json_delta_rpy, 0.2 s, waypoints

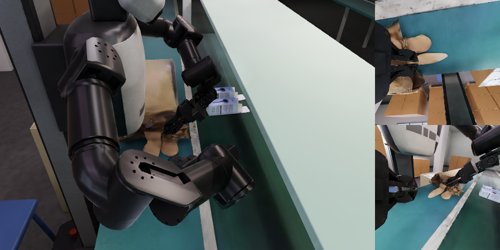R 175 -121 170, -42 78 -47, 39 -31 -87, 3. L 154 147 98, -72 -6 -69, -70 14 71, 3. Camera 181 -809 818, 6 81 -58, 100 -7 0

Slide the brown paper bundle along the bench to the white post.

{"right": {"position": {"x": 0.0, "y": 0.1, "z": 0.0}}, "left": {"position": {"x": -17.9, "y": -6.5, "z": 4.5}, "rotation": {"roll": 2.0, "pitch": -2.5, "yaw": -11.9}, "grip": 0.04}}
